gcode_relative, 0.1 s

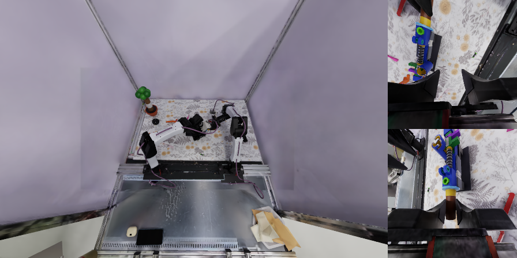R 346 -154 93, -25 87 -43, 85 -2 -53, 27. L 234 -30 161, 17 -46 -87, -95 -32 -2, 60. Camera -175 -4 972, 50 0 -87, 1 -100 0

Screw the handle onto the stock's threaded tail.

T1 G91 G1 X2.6 Y1.1 Z-0.7 A0.9 B0.5 C-0.4 S56.4
T2 G91 G1 X0.0 Y0.0 Z0.0 A0.0 B0.0 C0.0 S60.1
